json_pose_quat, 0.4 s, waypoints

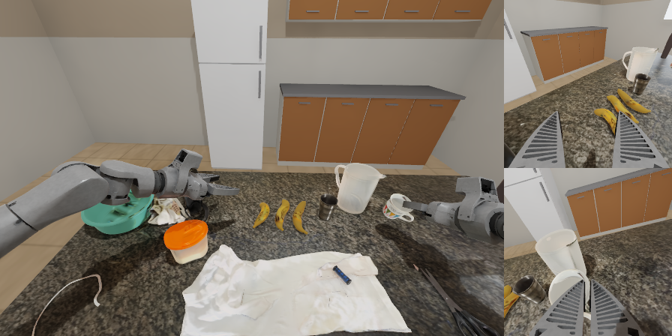R 372 -474 162, 83 3 -56, -11 -97 -22, 8. L 447 119 181, 62 -61 -50, -70 -72 0, 99. Base. Camera -115 23 612, 84 1 -54, 1 -100 0
{"right": {"position": [0.372, -0.474, 0.162], "rotation": [0.071, -0.878, 0.102, -0.463], "gripper": 0.008}, "left": {"position": [0.447, 0.119, 0.181], "rotation": [0.190, 0.802, -0.324, 0.465], "gripper": 0.099}, "base": [0.000, 0.000, 0.000]}

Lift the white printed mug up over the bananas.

{"right": {"position": [0.395, -0.339, 0.163], "rotation": [0.090, -0.874, 0.012, -0.477], "gripper": 0.000}, "left": {"gripper": 0.100}}
